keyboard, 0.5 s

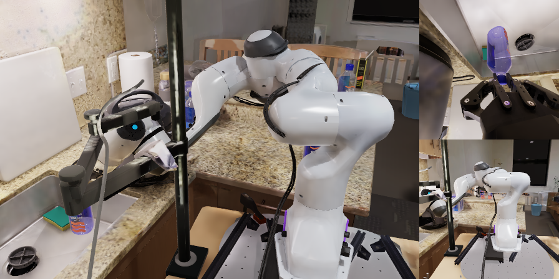R -393 602 950, -60 70 39, -56 -2 -83, 28. Camera 823, 0 43 90, 100 0 0

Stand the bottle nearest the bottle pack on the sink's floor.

> a5 f27 w4 e3 x28
